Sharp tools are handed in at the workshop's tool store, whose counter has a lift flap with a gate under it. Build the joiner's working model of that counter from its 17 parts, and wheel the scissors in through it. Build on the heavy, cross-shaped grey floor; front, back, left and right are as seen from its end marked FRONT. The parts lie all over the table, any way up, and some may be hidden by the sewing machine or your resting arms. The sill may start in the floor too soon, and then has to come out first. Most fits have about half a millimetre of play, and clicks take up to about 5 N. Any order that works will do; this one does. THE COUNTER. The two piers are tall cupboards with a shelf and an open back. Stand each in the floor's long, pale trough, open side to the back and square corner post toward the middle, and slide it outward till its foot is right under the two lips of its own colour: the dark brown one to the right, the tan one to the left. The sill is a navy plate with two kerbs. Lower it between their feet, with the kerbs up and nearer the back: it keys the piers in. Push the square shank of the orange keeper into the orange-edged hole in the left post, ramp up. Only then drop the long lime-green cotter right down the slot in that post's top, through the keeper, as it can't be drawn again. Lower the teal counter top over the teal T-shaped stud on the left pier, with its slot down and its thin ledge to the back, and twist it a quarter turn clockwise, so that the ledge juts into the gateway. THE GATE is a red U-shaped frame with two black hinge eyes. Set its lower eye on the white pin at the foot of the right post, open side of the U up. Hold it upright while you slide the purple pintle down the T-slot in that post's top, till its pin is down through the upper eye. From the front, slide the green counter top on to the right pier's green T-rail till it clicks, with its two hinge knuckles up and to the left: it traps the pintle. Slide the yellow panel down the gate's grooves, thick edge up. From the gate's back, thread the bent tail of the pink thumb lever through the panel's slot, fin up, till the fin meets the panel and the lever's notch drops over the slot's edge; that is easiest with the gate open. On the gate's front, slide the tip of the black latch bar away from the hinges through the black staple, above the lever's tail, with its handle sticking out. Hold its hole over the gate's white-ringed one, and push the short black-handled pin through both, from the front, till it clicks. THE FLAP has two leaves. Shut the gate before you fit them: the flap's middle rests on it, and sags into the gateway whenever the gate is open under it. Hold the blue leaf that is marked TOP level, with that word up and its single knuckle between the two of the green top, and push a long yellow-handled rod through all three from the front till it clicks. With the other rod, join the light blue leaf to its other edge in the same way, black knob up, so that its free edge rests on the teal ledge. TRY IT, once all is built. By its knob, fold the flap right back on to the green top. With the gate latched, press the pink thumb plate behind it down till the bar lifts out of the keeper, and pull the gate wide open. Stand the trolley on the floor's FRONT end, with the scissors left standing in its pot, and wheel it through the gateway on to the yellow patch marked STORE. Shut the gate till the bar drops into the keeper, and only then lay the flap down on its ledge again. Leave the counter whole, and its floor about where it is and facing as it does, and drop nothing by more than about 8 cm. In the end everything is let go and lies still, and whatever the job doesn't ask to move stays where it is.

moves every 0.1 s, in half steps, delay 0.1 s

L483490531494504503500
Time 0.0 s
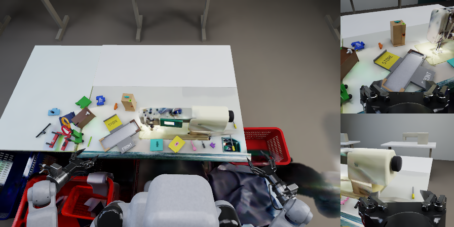C564 R612744311466529589593500536088e582749177 L390750316531561573592499461088e389708175

L466480561489506509500
L452470592487510513500e398428609
L441474603483510515500e398414631
L434486609478510516500
L434492611481510514500
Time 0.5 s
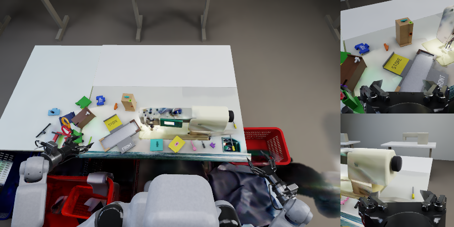C564 R612744311466529589593500536088e582749177 L381745335530572562589502454088e372698197

L438496605483510513500
L441500595483508511500
L446508584485506509500
L451516578485506509500
L450530582483508509500
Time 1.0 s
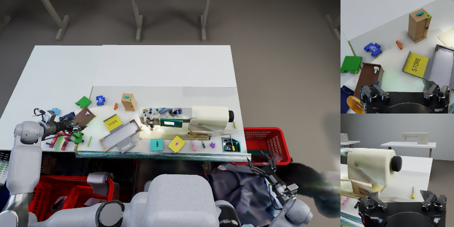C564 R612744311466529589593500536088e582749177 L367745358527584548583504445088e361691233

L450538592483508509500
L454558590485508509500
L454572584483510509500e537500642
L460582567481510506500e546488633
L459572557483506509500
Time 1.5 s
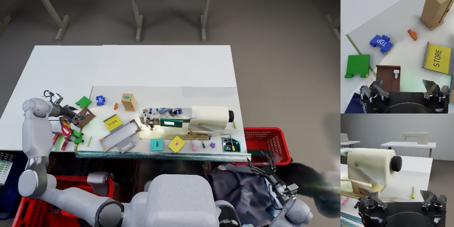C564 R612744311466529589593500536088e582749177 L357761379524592531576502435088e366698268

L465552537489502507500
L476536524494502503500
L485516511
L492504503e507488513
L496498498e500488500
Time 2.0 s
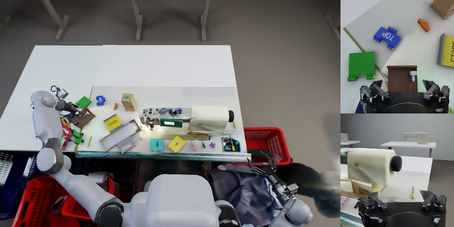C564 R612744311466529589593500536088e582749177 L352771387522595523574500433088e376698287

L492496497
L496496500
L498496502
L500496502
hold
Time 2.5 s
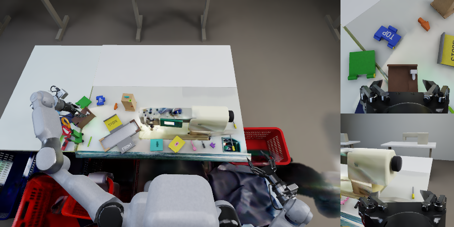C564 R612744311466529589593500536088e582749177 L351771386521595523574500433088e376697287

hold
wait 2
L504510504
L507520507
L509534507
L508542505
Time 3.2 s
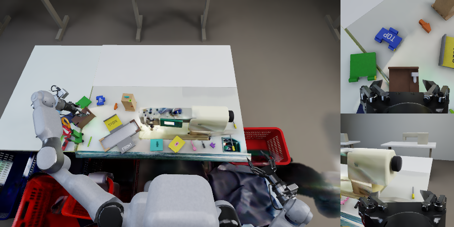C564 R612744311466529589593500536088e582749177 L352772388521595524574501433088e376697288

L508542505
L508540503e507502509
L506532501e505496507
L496526496496500504500
L498510502
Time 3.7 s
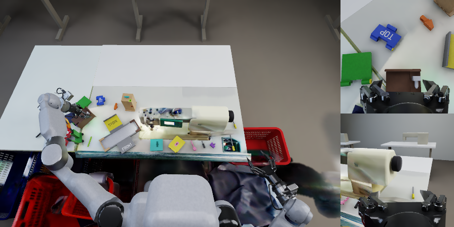C564 R612744311466529589593500536088e582749177 L354781389522595523574500433088e378699290

L500506502
L500504498
L500504496
L500504496
L500504498
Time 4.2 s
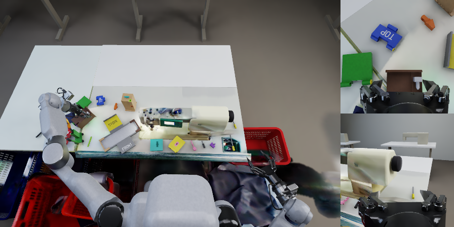C564 R612744311466529589593500536088e582749177 L354781390521595523574500433088e379699291

L500504498
L500504498
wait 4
L500500500500500500460
L500500500500500500460
L500500500500500500460
L500500500500500502460
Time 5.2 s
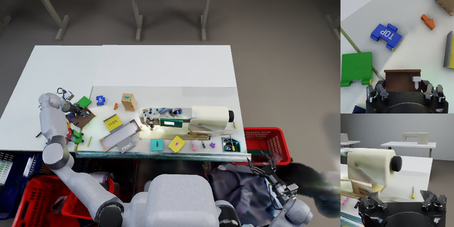C564 R612744311466529589593500536088e582749177 L354781390521595523574500433071e379699291

L500500500500500502460
L500500500500500500460
hold
hold
L500484500
L500466500
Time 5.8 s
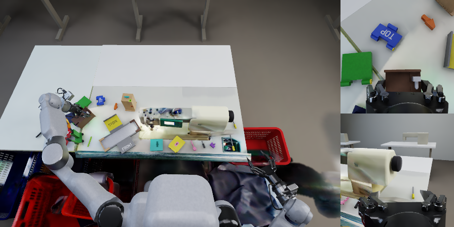C564 R612744311466529589593500536088e582749177 L354781389521595523574500433071e379698291

L518432524
L534408549
L560392552508506497490
L569388536512510495490
L572384521517516491490e477446466
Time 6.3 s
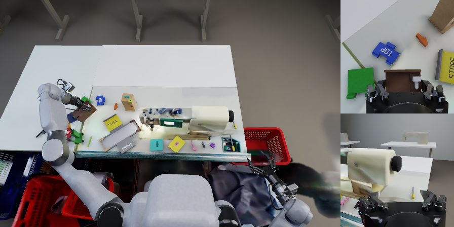C564 R612744311466529589593500536088e582749177 L362765395522595523573500432071e381692294

L581384515519522488490e479450466
L577388511515520489490
L581390511513518487490
L597400517511514485490
L607412520507512487490
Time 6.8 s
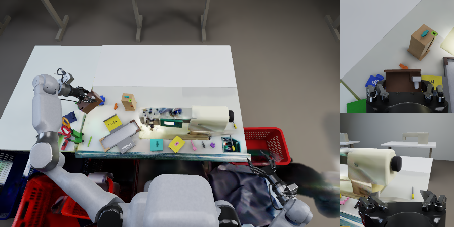C564 R612744311466529589593500536088e582749177 L382740398536589530562501422071e378682289

L618438523503510490490e517464514
L628454528501506490490e521462516
L622478523496502496490
L622486523496498498490
L605486519496498500490
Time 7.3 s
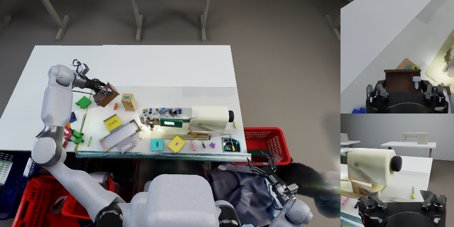C564 R612744311466529589593500536088e582749177 L411731404543586528560496420071e382676293

L585486516496498500490e528470521
L559488513e525466514
L539490510498496504490
L541490510498494504490
L551488513498496504490
